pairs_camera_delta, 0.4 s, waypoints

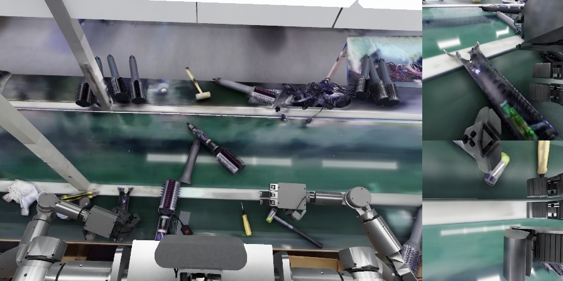R 275 263 1139, 1 42 91, 81 53 -25, 47, tips -59 -62 139, -70 -116 136, -47 -136 136, -6 -90 64. L -385 333 1168, 2 -2 100, 100 -2 -2, 58, tips -57 78 132, -67 141 127, -46 170 130, -11 105 32. Camera 1227, 2 -48 -87

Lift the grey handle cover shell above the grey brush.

R: position x=+0 y=+0 z=+0 grip=+2 thumb thumb_x=+0 thumb_y=-1 thumb_z=-1 index index_x=+0 index_y=+0 index_z=+0 middle middle_x=+0 middle_y=+0 middle_z=+0 ring ring_x=+0 ring_y=+0 ring_z=-1 | L: position x=+0 y=+2 z=+4 rotation rx=+0.0 ry=+0.0 rz=+0.1 grip=+2 thumb thumb_x=+0 thumb_y=+0 thumb_z=+0 index index_x=+0 index_y=+0 index_z=+0 middle middle_x=+0 middle_y=+0 middle_z=+0 ring ring_x=+0 ring_y=+0 ring_z=+0
